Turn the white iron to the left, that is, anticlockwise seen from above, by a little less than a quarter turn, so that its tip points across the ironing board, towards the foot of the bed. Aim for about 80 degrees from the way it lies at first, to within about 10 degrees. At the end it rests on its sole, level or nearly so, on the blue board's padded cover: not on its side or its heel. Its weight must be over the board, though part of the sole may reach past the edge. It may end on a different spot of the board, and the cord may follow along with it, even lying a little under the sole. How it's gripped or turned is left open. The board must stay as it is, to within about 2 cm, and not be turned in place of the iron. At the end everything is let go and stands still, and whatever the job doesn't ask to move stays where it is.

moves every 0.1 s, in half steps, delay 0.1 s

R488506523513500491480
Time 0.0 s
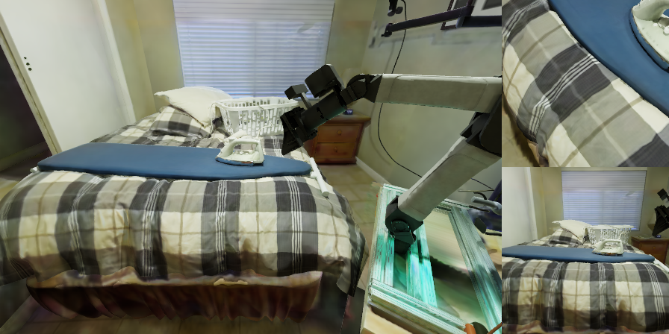C528 R530562397436566538553502585074

R477514546525500482480
R469522566534500472492
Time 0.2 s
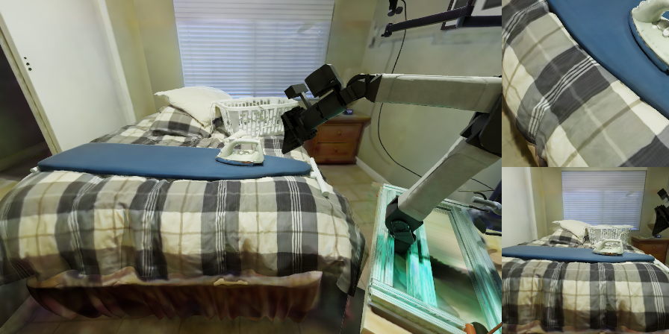C528 R529561399436565540553500585053

R471536572539500463507
R475538576541500461500
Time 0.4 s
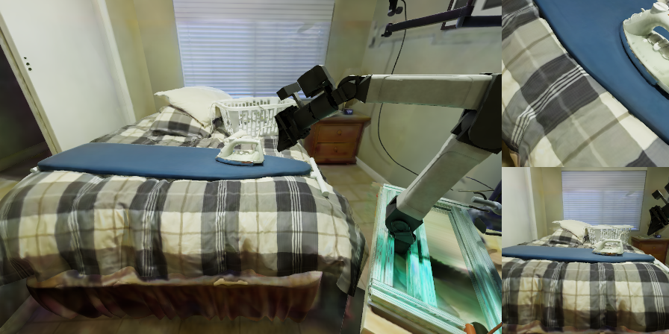C528 R525562404439565545552491585054

R476530579543500461500
R478528579543500461500
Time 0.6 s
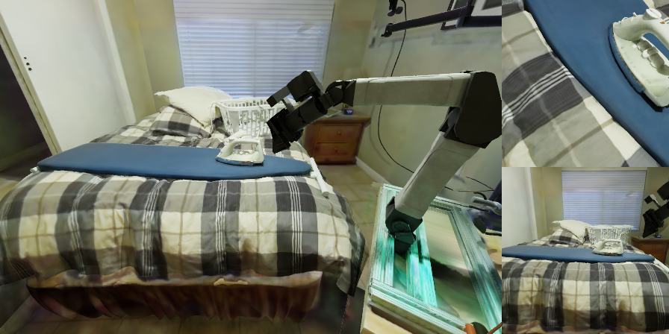C528 R522565409444565551551478583053

R478528579545500459500
R479530577545500459500
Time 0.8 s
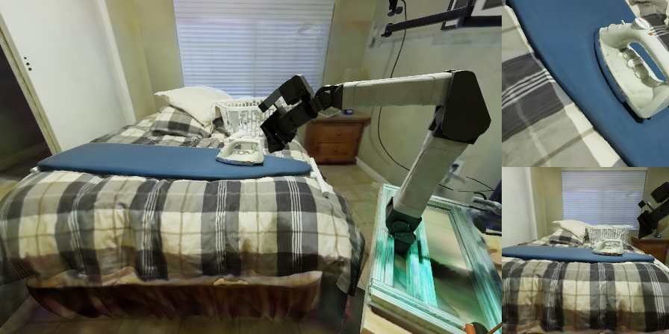C528 R518566416449562560548463579053

R479530577543502457500
R479530575541502457500
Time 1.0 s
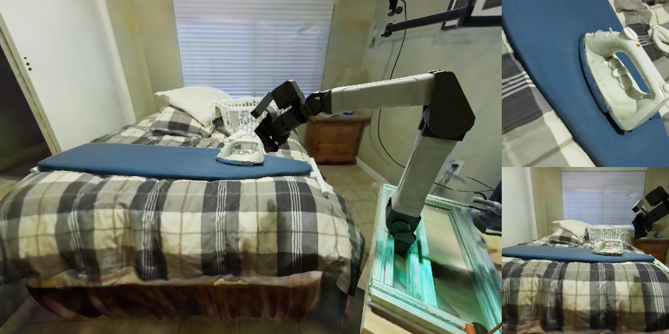C528 R516568421452559565546454576053

R477530575543502457500
R479530571543500455500
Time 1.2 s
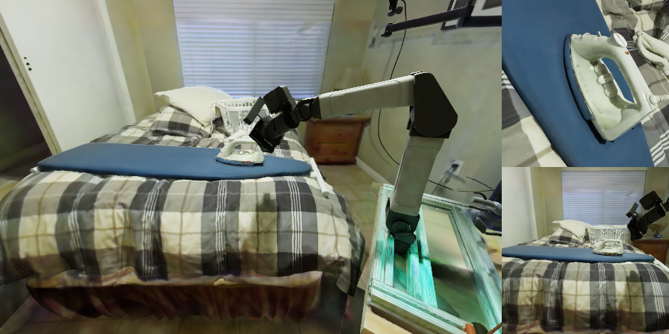C528 R513569427457555571542443570053

R479532569541500453500
R479534569539502453500
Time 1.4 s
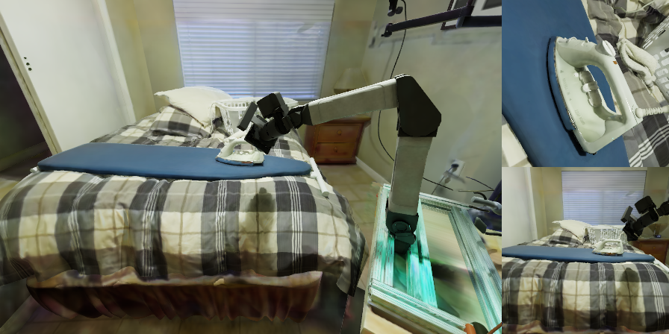C528 R510571432461550577538432563053

R479534571539502453500
R481536569540502451500
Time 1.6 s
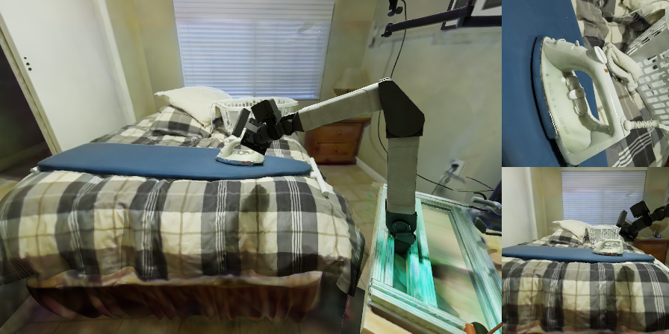C528 R506572439465542584531421553053

R481536569540502451500
R483536565536502450500
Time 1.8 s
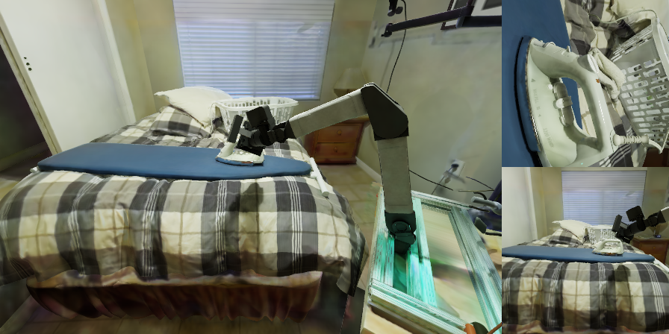C528 R502574444467534588525413543053

R490536559529504454500
R496534554525506458500
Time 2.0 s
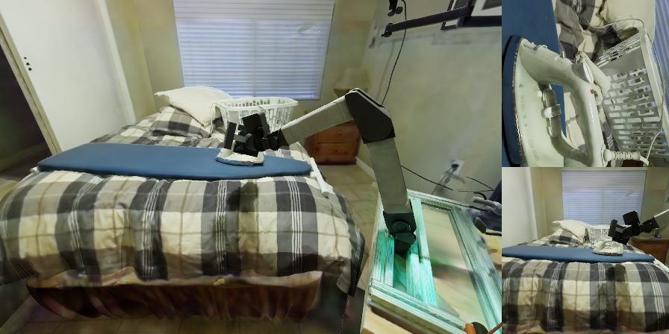C528 R499575447468530590519409537053

R505528538516506467500
R506528532514506471500
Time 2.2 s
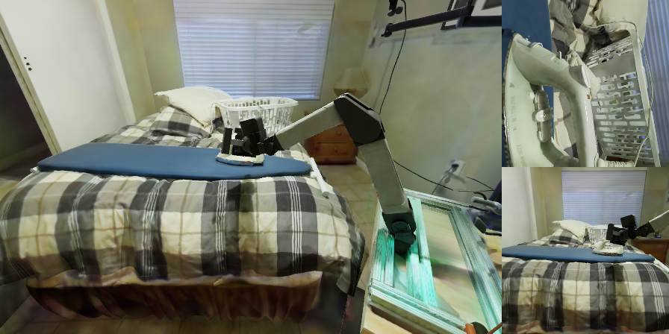C528 R498576450471526592513406531053

R504526530512504477500
R502530532512504477500
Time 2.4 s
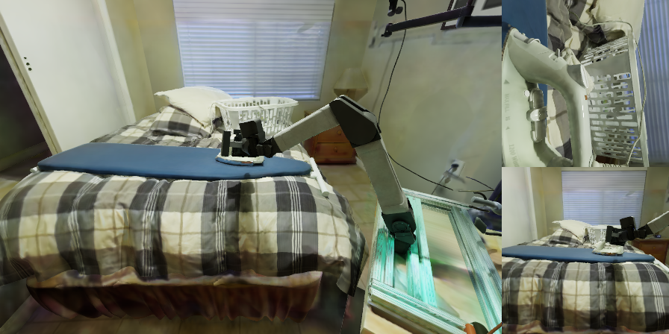C528 R497576452472523593509404526053

R504536530508506476500
R504538528508506478500
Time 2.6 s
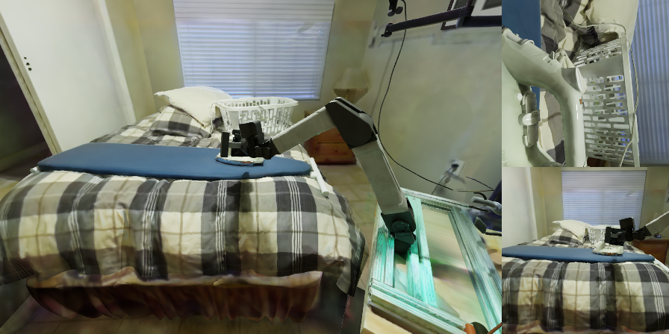C528 R496576453472520594507403523053

R504534526507504480500
R504532526507504480500
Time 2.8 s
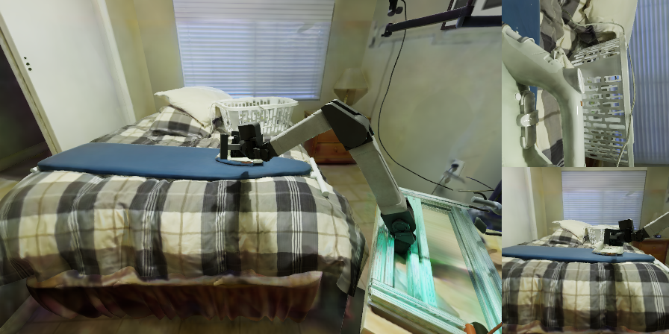C528 R496577455473519594504402520053

R506532524505504482500
R507532521501504484500
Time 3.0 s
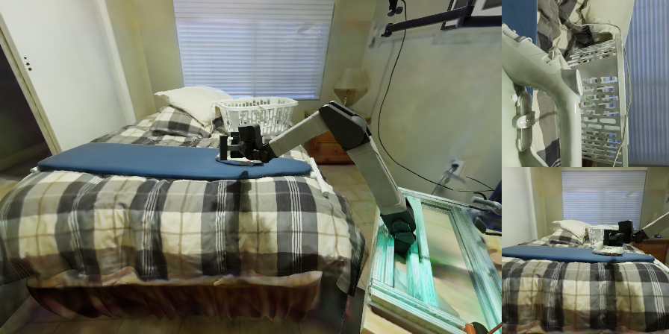C528 R495577456473517595503402518053

R509534515499504486500
R507532513499504488500
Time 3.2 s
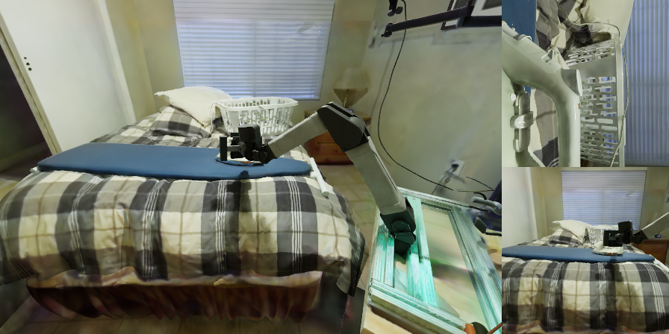C528 R495577457473516595501401517053

R507532513499504490500
R507532513499504490500
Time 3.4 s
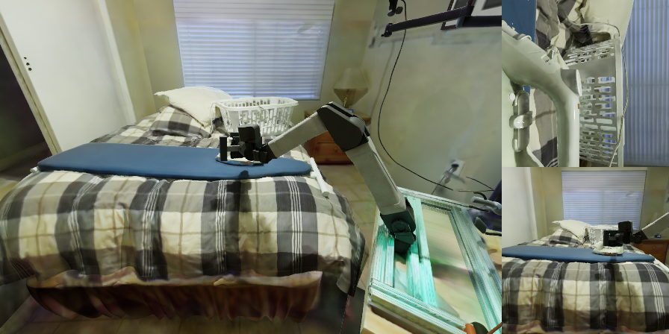C528 R495577457473516595500401517053

R509534511497504490500
R509530509497504492500
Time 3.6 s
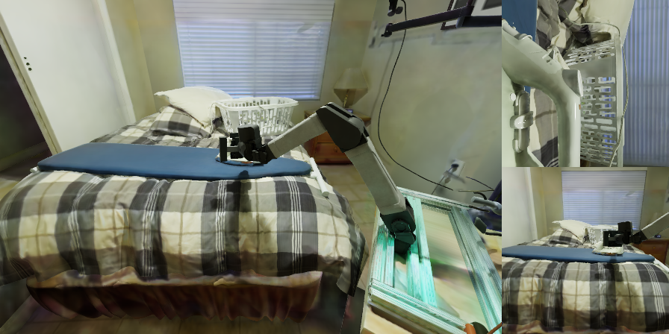C528 R495578457474516595499401517053

R508518507498504496500
R504508502
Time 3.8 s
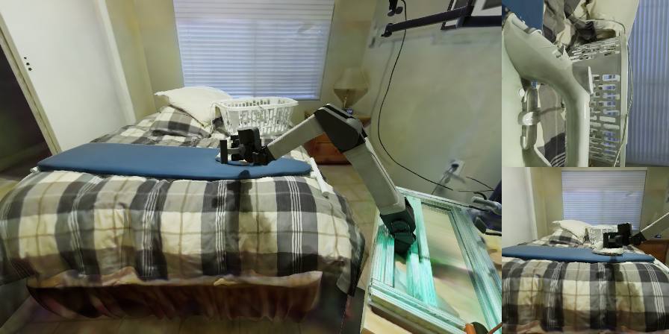C528 R496580458475517595498402517053

hold
hold
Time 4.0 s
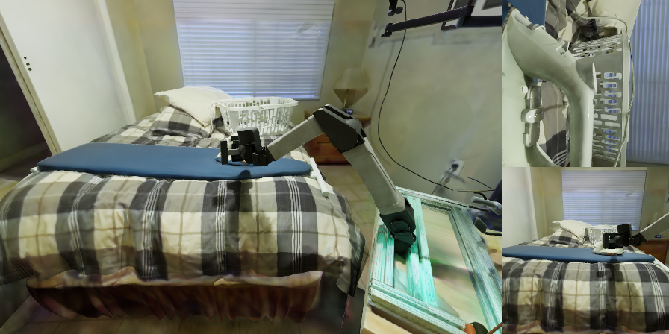C528 R496581458476518595497402517053

hold
R488506527
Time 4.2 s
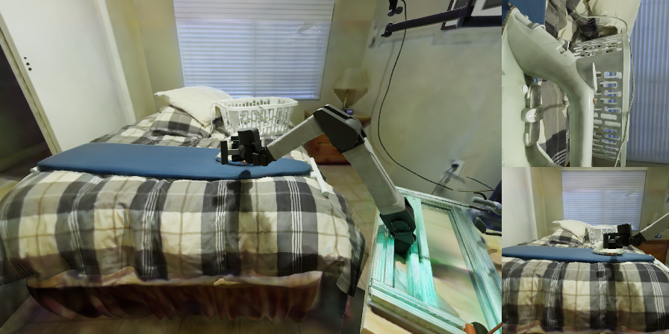C528 R496581458476518596497402517053

R478514555500504500500
R480518563
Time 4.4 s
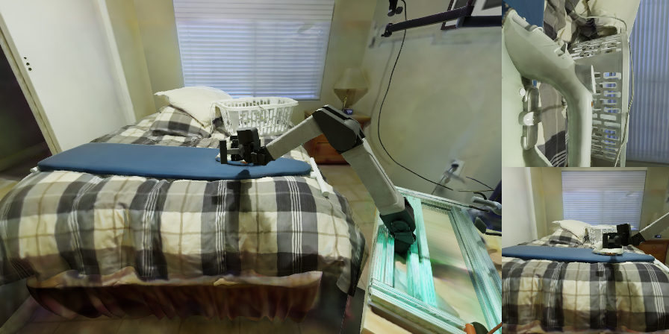C528 R495581460477517596497402517053

R481522569
R479518567
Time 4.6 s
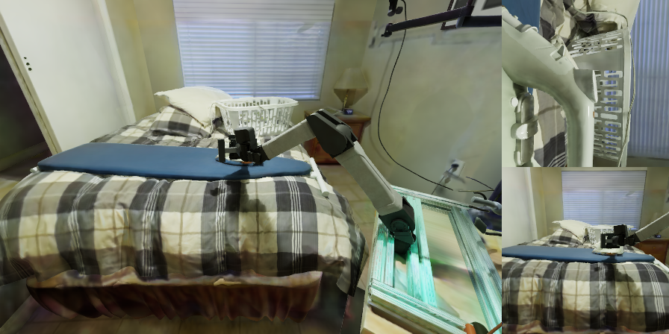C528 R494582467480517596498402517053

R474512562500496500500
R477508541
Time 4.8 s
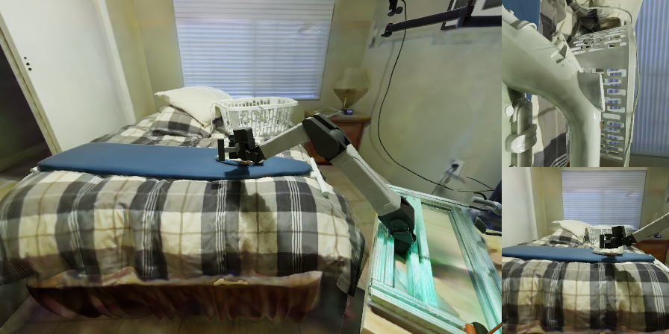C528 R493584473481518597497402517053

R480506531
R480506529498494500500
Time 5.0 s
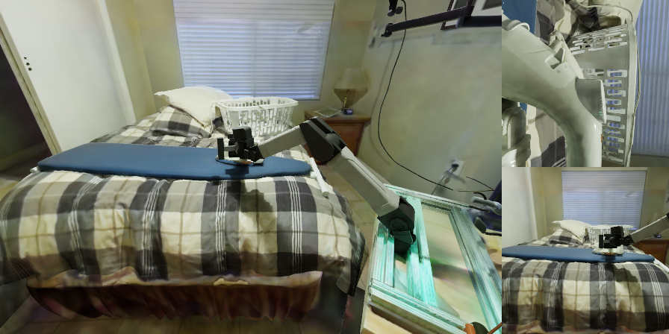C528 R492585477482518597497402517053

R480506529500494500500
R486508529
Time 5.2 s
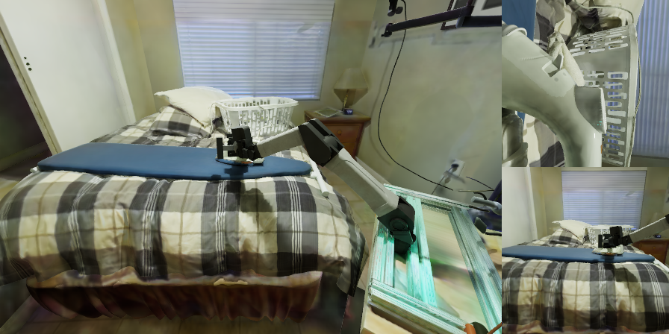C528 R490585479481518597497402517053

R488510523
R489512515
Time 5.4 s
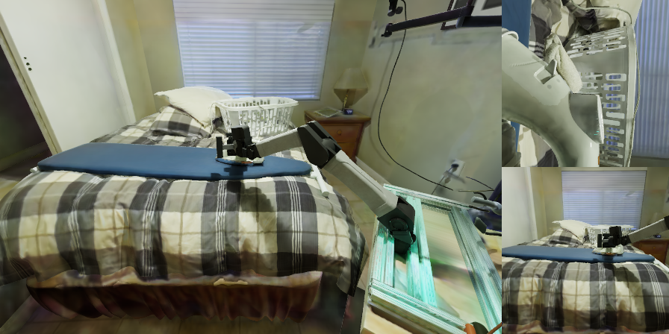C528 R490585481481517597498401517053

R489510513
R487508513498494500500
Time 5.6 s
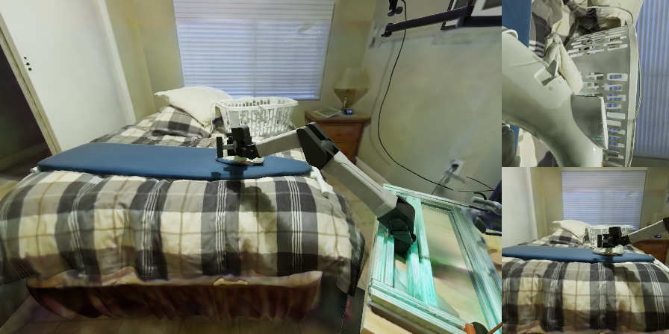C528 R490585482481517597497401517053

R487508515
R489508517
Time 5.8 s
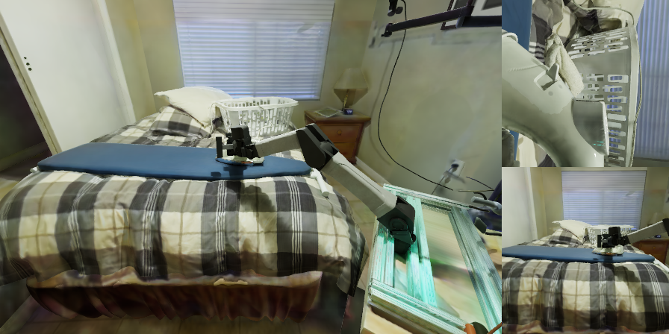C528 R489585483481517597497402517053

R491508513
R491508507
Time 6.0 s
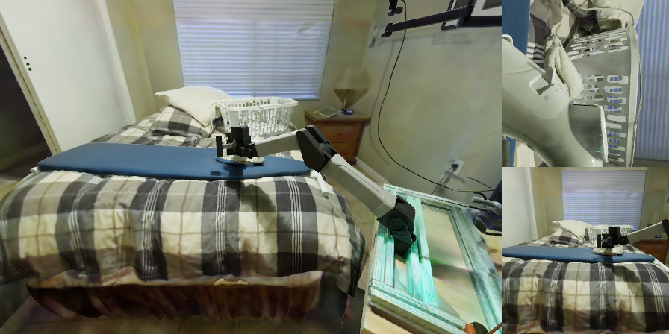C528 R489585485481517597497402517053

R492508503
R492508501
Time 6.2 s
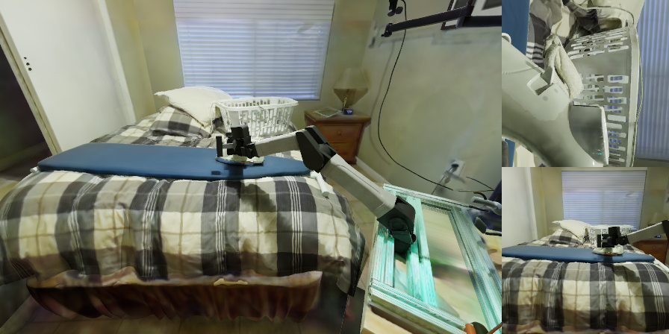C528 R489585485481517597497402517053

R492508499
R492508499
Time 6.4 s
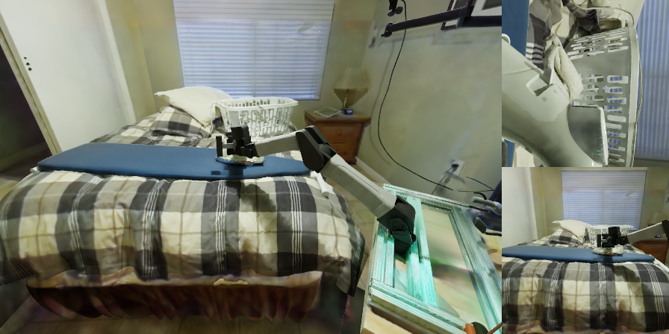C528 R489585485481517597497402517053

R494508500
R496508500
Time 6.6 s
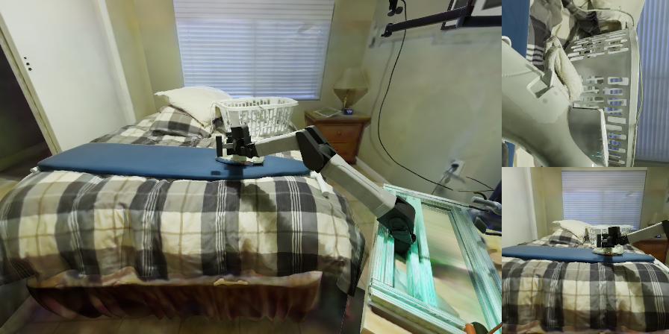C528 R488585485480517596497402517053

R498508500
R500506500
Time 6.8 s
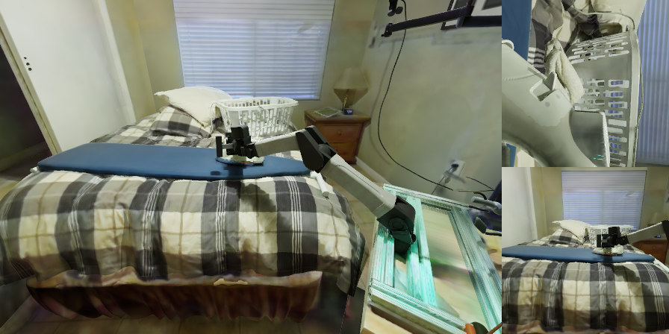C528 R488586485479518596497402517053

R500504500
hold
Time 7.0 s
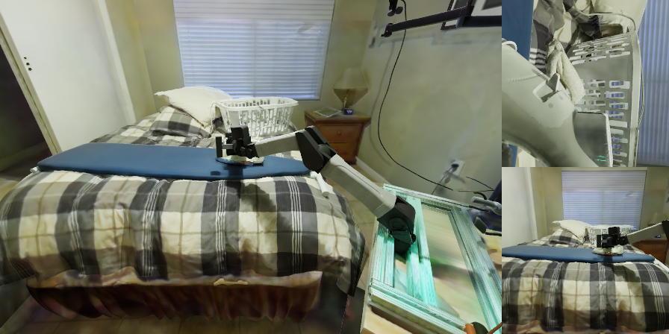C528 R488586485479518596497402518053

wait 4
R502500500500500500460
R502500500500500500460
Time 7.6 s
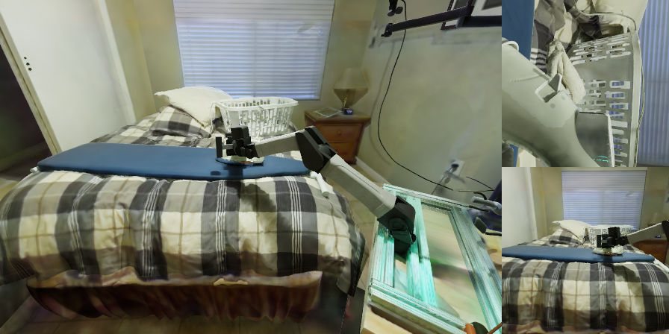C528 R488586485479518596497402518046

R502500500500500500461
R502498500500500500475
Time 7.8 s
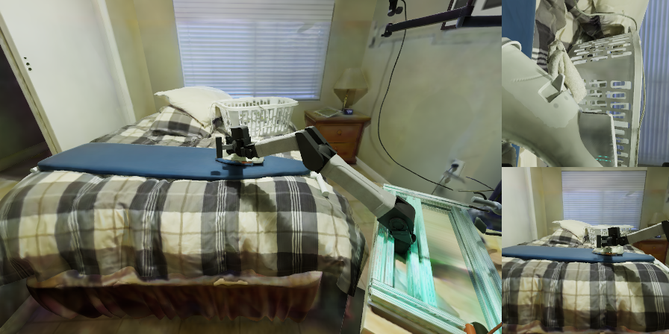C528 R488587485479518596497402518026

R502498500500502500475
R502498500500502500475
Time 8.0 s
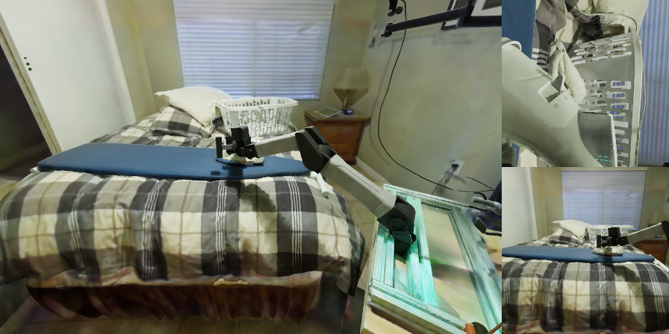C528 R488587485479518596497402518026

R500482500
R502466500
R502452500
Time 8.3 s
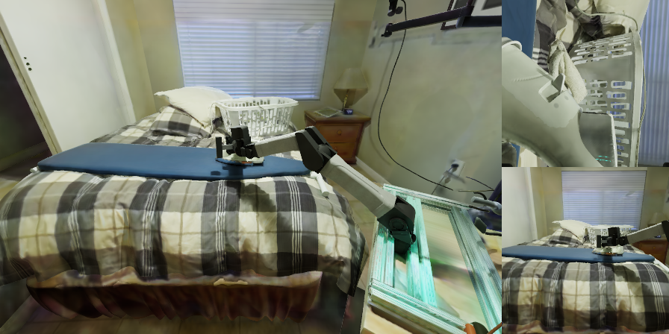C528 R488587485479519596496402519026

R500438500
R500438500506502504490
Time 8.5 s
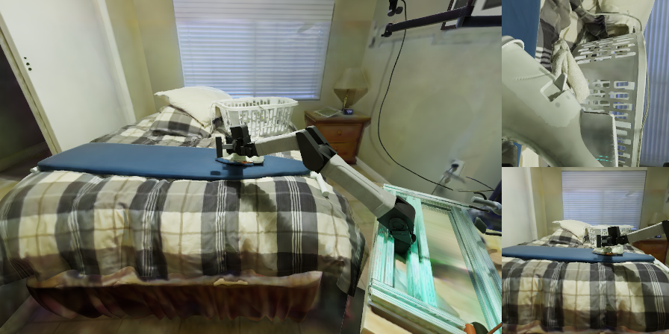C528 R488587485479521595495402521026

R500440500508500507490
R500442500508500507490
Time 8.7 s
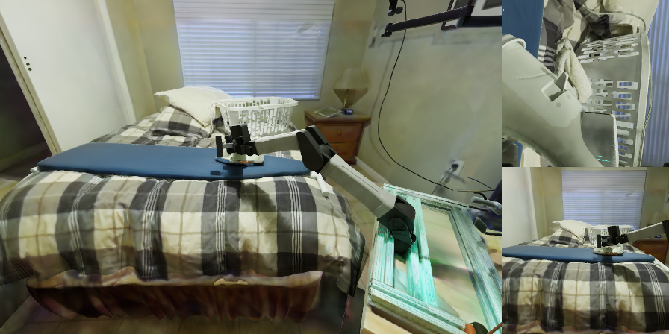C528 R488587485479523595494403522025

R498442500508500507490
R500442500510502507490
R500442500510502507490
R500442500508502507490
R500444500508502507490
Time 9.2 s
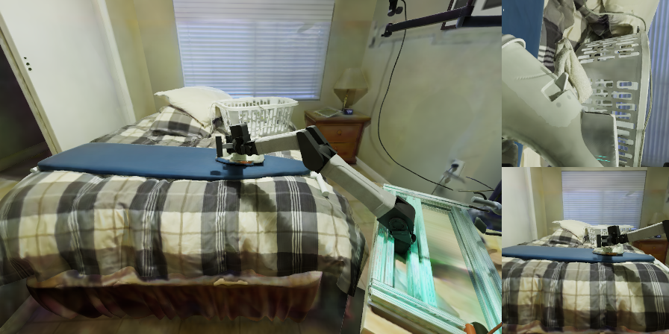C528 R488586485479523595493403522025

R500446500509502509490
R500448500509502509490
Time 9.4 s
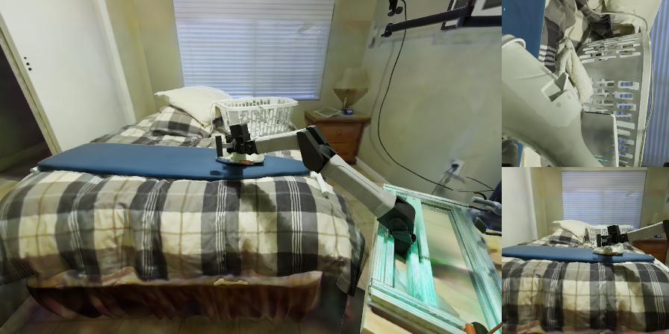C528 R488586485479524595493403523025

R500450500509500509490
R500450500510500507490
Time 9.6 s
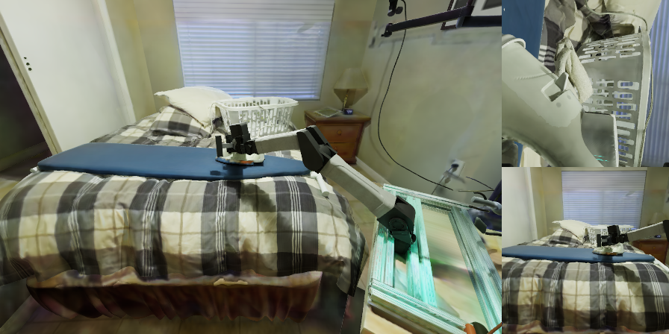C528 R488586485479523595493403522025

R500454500508502507490
R502462498506502504490
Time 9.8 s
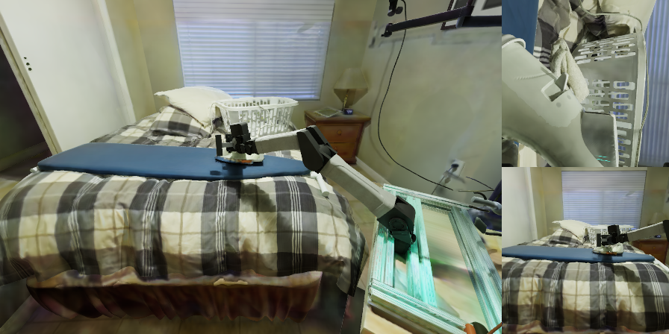C528 R488585485479522595494402521025

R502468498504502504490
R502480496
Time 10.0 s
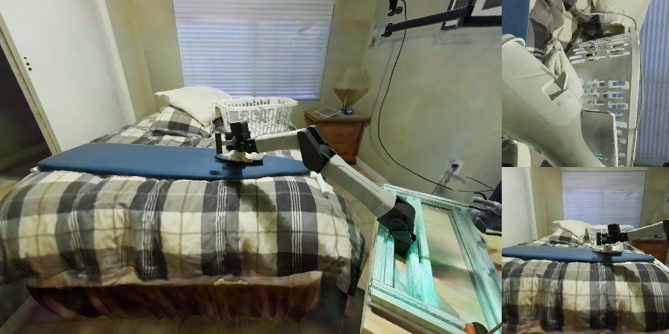C528 R488581486480518596496402518015

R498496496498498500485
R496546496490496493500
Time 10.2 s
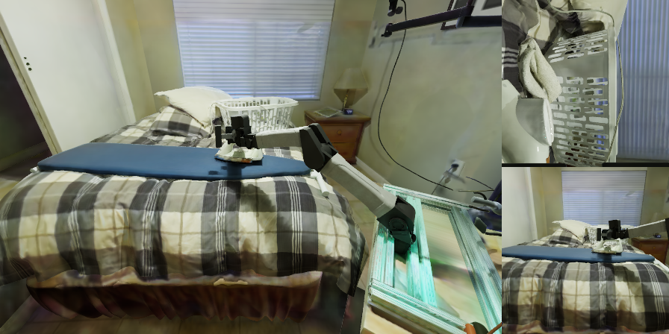C528 R489567485480511597503401511000

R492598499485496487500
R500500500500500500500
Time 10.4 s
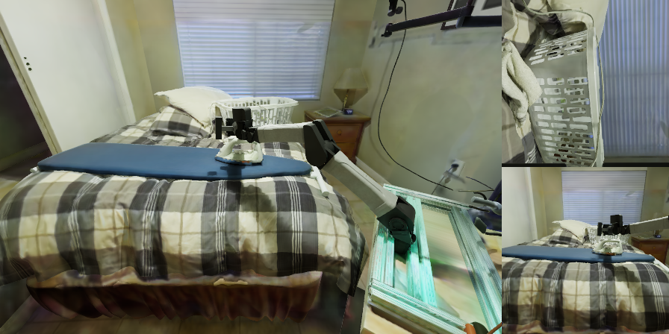C528 R489565485480510597503401511000

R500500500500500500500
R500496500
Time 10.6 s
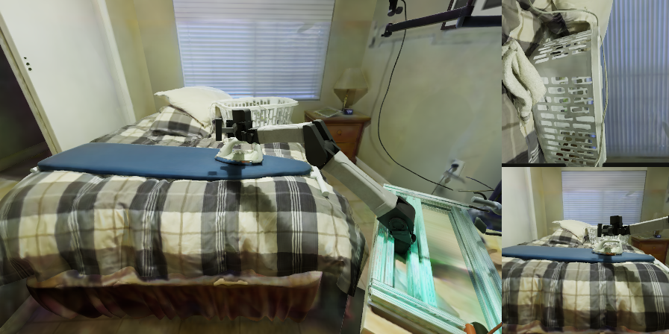C528 R489566485480510597503401511000

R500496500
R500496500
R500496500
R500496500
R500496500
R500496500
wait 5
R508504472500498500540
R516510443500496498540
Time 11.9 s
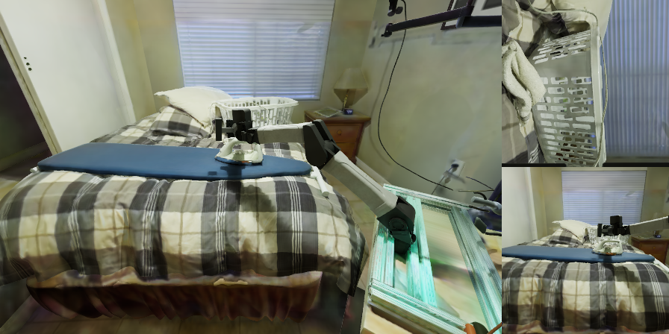C528 R489566485480509597504401510004

R518518437496496494540
R513528429497494492524
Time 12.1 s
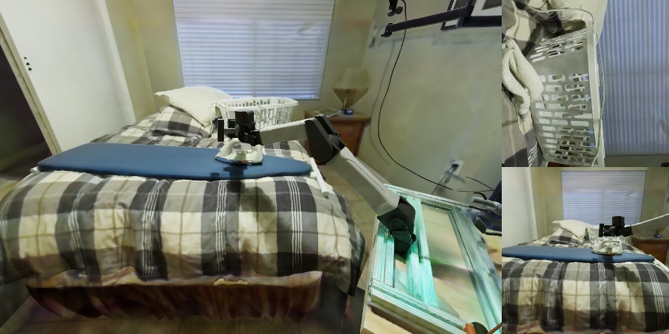C528 R492566482479508597505401510039

R511540423497492492506
R510544441497494490500
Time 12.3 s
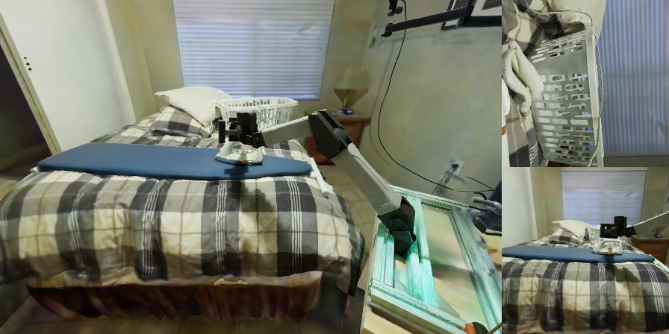C528 R493567475477507597505401509054

R509554451495494488500
R511556459497494490500
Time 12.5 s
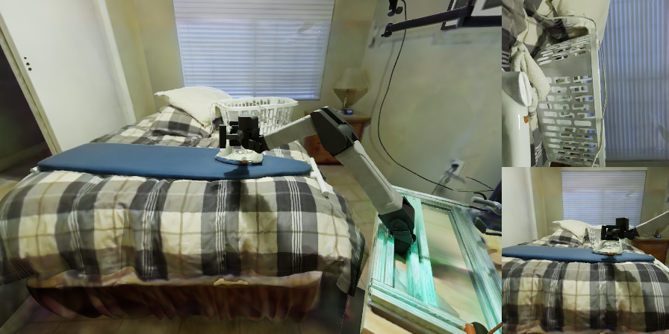C528 R494569472476508597504400509054

R513556461497494490500
R506552466497494490500
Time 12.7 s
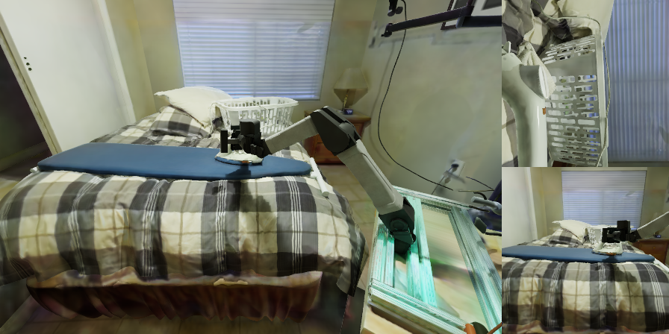C528 R495573469475508596502400509054

R502544472497494492500
R500538478497494492500
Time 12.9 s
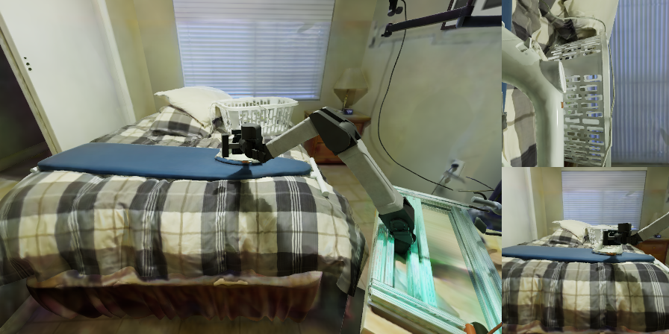C528 R496577467474509596501400509054

R499532480496494494500
R499530482496494494500
